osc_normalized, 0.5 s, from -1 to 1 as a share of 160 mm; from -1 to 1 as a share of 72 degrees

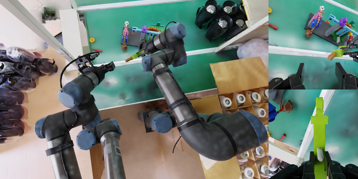R 469 -174 226, 9 50 -86, -90 -33 -28, 18. L 379 30 353, 56 -40 -72, -2 -88 47, 54. Camera 140 -14 994, 13 -11 -99, -18 -98 8

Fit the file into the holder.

[0.076, -0.094, 0.257, 0.103, -0.057, 0.113, 1.00, 0.107, -0.573, -0.102, -0.227, -0.046, 0.008, 0.10]
